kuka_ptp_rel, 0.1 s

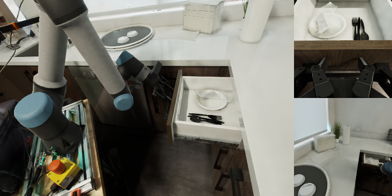R joints -254 -56 137 -211 -113 25, 184 -490 -70, -21 -67 -71, -96 30 0, 61. Camera -351 -446 420, 73 10 -67, -1 -99 -16

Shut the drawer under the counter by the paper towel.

PTP_REL {A1 -0.47, A2 0.27, A3 -0.63, A4 0.22, A5 0.30, A6 -0.39}
GRIP(60.9)
